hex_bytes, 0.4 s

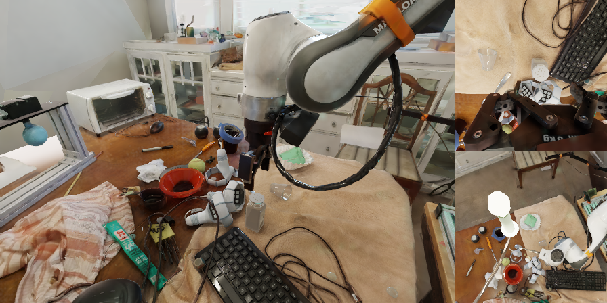R 69 341 439, 0 100 0, -52 0 -85, 87. Camera 516, -1 51 86, 100 1 0

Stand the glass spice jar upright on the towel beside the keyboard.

8037FC7FD800800800002
